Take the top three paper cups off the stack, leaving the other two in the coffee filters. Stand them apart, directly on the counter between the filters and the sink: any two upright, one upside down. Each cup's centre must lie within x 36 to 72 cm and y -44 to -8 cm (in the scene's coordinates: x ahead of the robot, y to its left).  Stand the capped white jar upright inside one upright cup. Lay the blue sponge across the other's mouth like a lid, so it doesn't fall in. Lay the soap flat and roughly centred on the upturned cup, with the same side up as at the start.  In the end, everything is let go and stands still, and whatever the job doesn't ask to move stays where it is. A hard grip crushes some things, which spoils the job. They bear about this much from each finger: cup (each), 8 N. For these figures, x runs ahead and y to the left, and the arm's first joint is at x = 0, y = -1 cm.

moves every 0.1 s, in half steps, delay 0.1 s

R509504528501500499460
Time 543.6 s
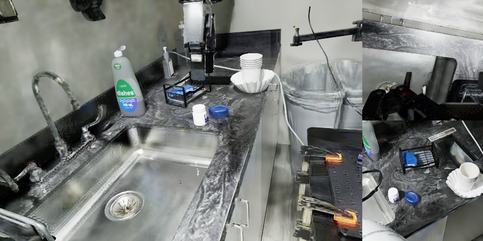C528 R504537346491597479480477405087e627446347

R521510556501502499460
R532514583504502498460
R533514578504502498467
R539514581504500498476
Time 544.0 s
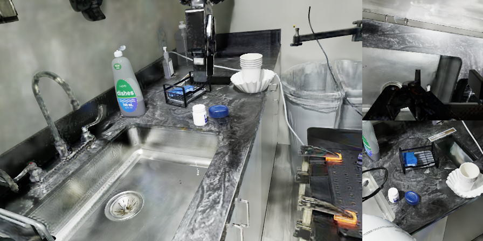C528 R505538352491597479478478405061e627446347

R545512581504500498485
R551512589506500497495
R546508574
R548508575
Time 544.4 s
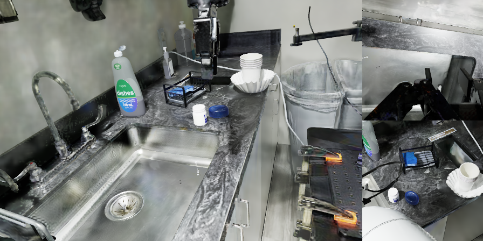C528 R509541364492598481476479405042e628446348

R549510576504500498500
R554512586
R549510571
R547510572504500498500
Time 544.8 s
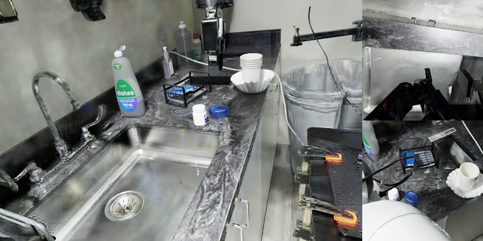C528 R513543375492598482475481405042e628446348

R548510575
R551510583506500497500
R545510569
R545512572
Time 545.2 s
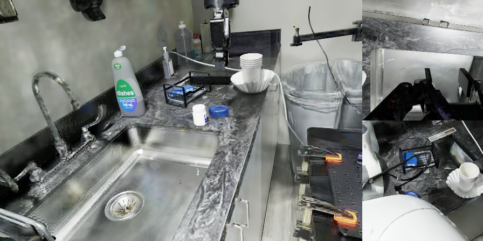C528 R518544386492598484474482405042e629447348

R545514575504498496500
R547516588504500496500
R539514572504500496500
R535514577
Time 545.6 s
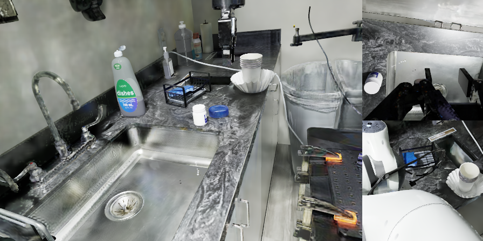C528 R523546397493599485473484405042e629446349

R532512583506498497500
R534512595506500497500
R528510581
R528512584
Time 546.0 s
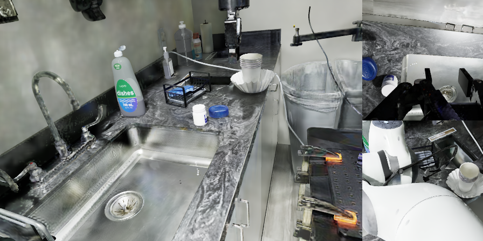C528 R528548407494599486472485405042e627446350

R530512588506500497500
R533514597507500496500
R528512581506500497500
R528512584506500497500
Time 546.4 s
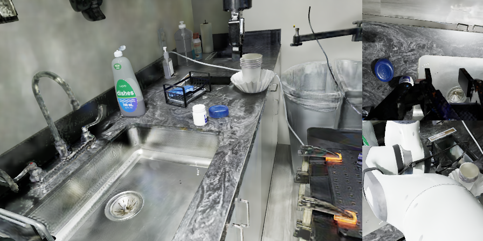C528 R532550419494599488470486405042e623446353

R530514588506498497500
R534514598507500496500
R529512583506500497500
R529512585506500497500
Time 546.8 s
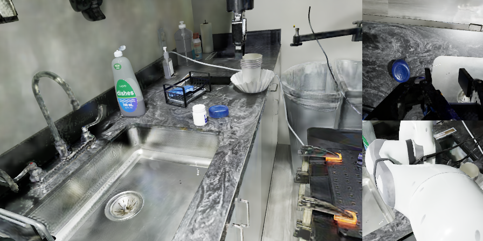C528 R537551430495599489469488406042e620445356

R531512590506498497500
R534514598506500497500
R529512583504500496500
R529514585504500496500
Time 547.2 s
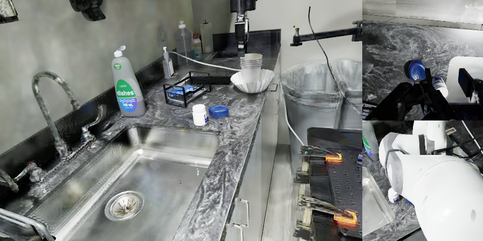C528 R541553441495599491468490406042e615445359

R530514588504500496500
R533514597
R525512581
R524512583503500500500
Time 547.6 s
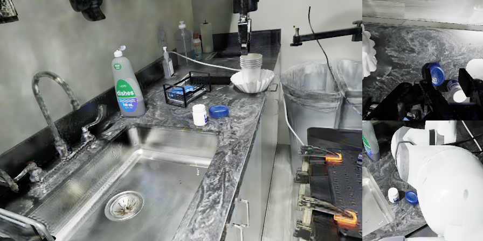C528 R546555453498600493467493406042e610446363

R524514586503500500500
R527514594504502501500
R522512579
R522514581503502500500
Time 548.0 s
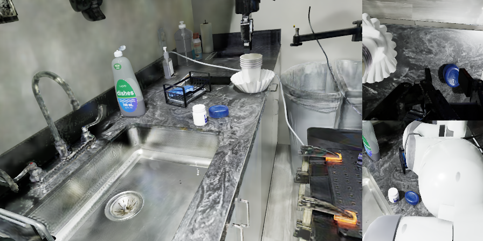C528 R550557464498600495467495406042e604447368

R522514587
R526514595503500500500
R522512581
R524514583503500500500
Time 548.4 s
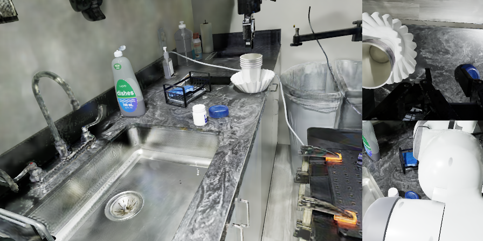C528 R554559475499600496465496406042e598450373

R524514586503502500500
R525514593
R524512580
R522512573501500499500
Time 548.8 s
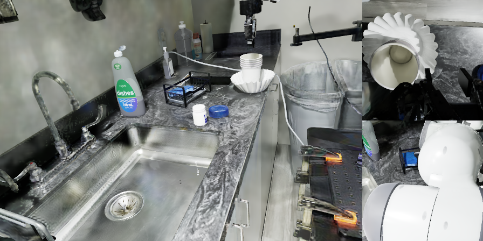C528 R558561486499600498464498407042e593453379

R517510563
R514508555
R511506546
R511504538499500501500
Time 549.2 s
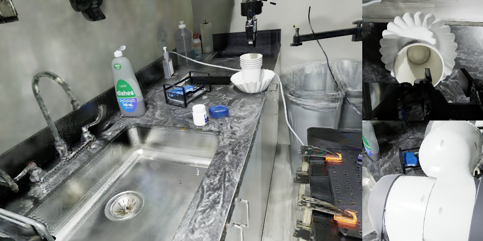C528 R561563495501600500464500407042e589457385

R509502531
R506500525
R506500522
R505500521
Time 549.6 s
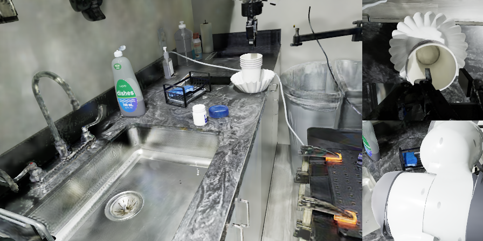C528 R563563500501600501463501407042e587459388

R505500521
R503500517
R502500510
R499500504
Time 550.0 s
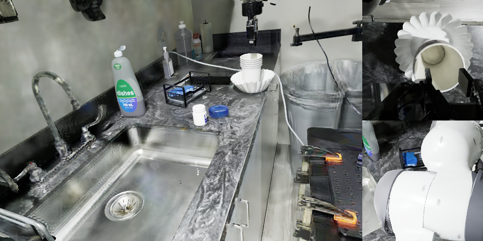C528 R564564502501600501463502407042e586460389

hold
hold
hold
hold
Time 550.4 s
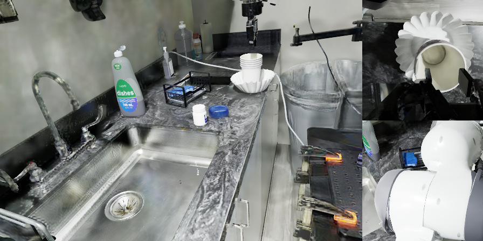C528 R564564503501600501463501407042e586461390

hold
hold
hold
hold
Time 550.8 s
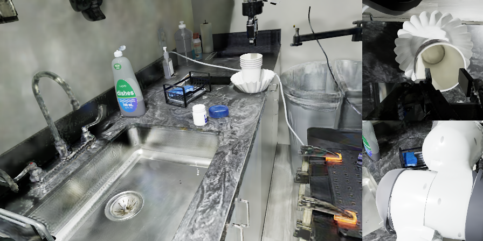C528 R564563503500600499464500407042e586461391

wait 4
R496524502
R489548503
R490548505
R493542507
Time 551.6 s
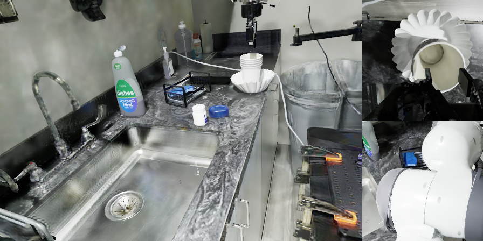C528 R563566502500600498464498407042e585462391

R497530509
R500532508
R500536508
R502530507
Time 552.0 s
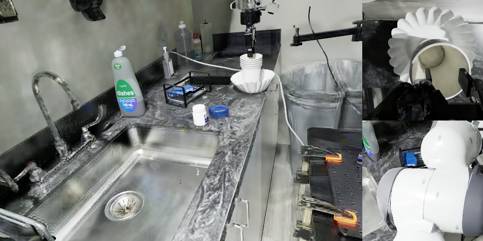C528 R562572502500600497464498407042e584464393

R502532504
R500530503
R500522503
R501522501506500500512
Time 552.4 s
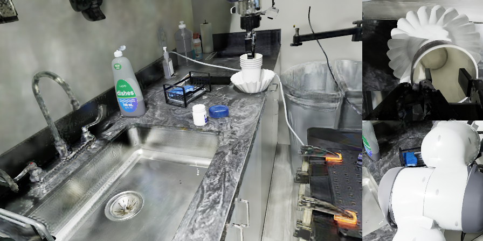C528 R562576503501600497464498407042e583466395

R501520501506500500512
R501516499504500501510
R501518499
R501520499
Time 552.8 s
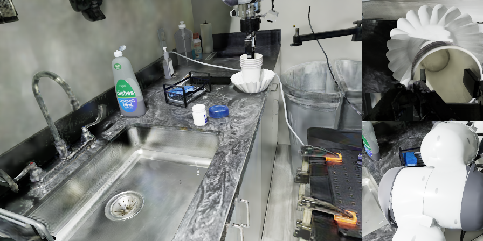C528 R562578503501600498464498407054e582466396

R503522500
R501520499
R501516499
R501514499
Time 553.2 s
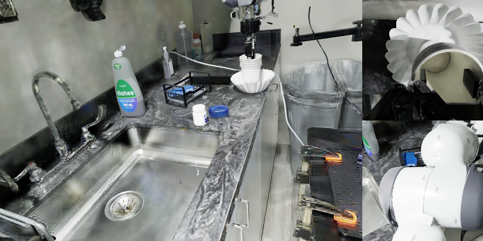C528 R562580503500600498463498407054e582467396

R503512497
R503512497
R503512497
R503512497
R503510494
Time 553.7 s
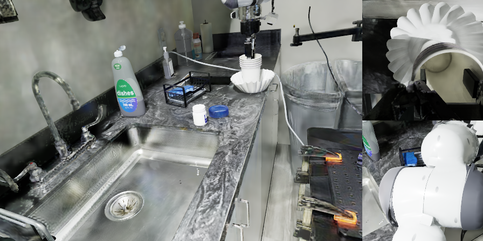C528 R562580504500600499464499407054e582467396

R503510494
R503508494
R503484494
R501460496
R501416496
R501374496
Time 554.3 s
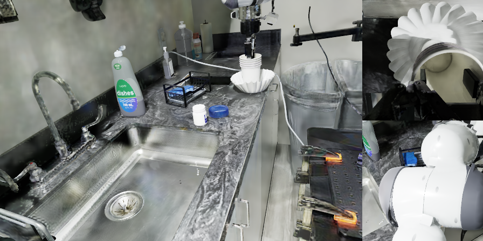C528 R562579504500600499464499407054e582466396

R505340494
R510324493
R503340470500504494500
R496362449500504494500
